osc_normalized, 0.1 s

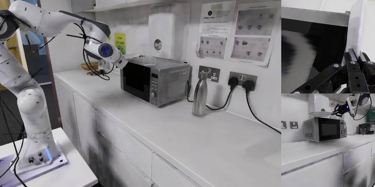R 552 84 282, 66 69 -30, 16 26 95, 5. Camera -81 -937 483, 58 74 -35, 78 -62 0

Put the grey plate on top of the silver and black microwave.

[0.041, -0.004, -0.032, -0.003, 0.008, -0.013, 1.00]
